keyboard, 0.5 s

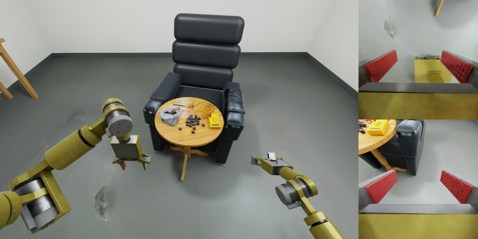R 432 785 508, 3 66 75, 100 -1 -3, 83. L -200 681 389, 0 100 0, 100 0 -1, 83. Base. Camera 839, 0 70 71, 100 0 0

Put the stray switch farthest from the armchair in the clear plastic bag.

B 20 -14 0.0
